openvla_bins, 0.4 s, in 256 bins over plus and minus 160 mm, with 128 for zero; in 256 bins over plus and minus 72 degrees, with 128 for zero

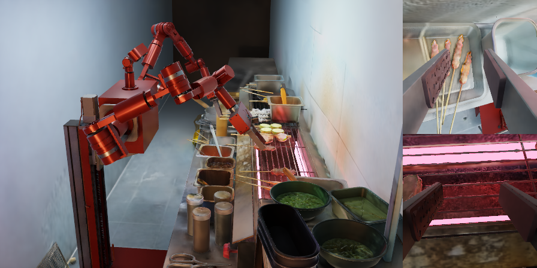R 234 37 1680, 63 76 17, -16 34 -93, 55. L 102 -105 2362, 34 94 -4, -23 4 -97, 33. Camera 904, 0 -94 -34

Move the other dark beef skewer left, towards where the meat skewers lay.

138 153 68 128 121 125 150 128 128 128 128 128 128 87
